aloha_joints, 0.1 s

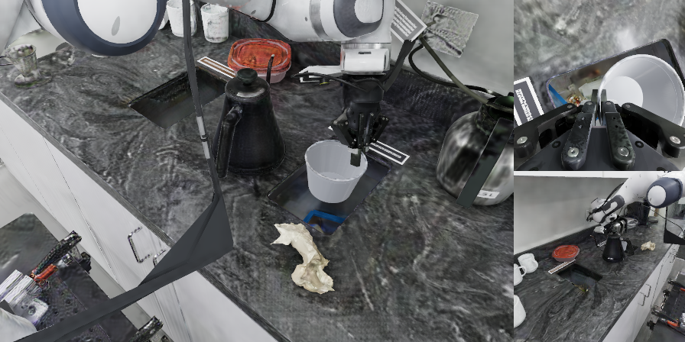R joints -2 53 -13 -66 -12 102 101, 658 -212 29, -34 -32 -88, -90 37 22, 6. Camera 117 -432 557, 52 47 -72, 67 -74 0
[-0.031, 0.932, -0.228, -1.157, -0.216, 1.777, 1.771, 0.07]

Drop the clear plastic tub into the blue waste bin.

[-0.028, 0.939, -0.231, -1.150, -0.215, 1.778, 1.774, 0.00]
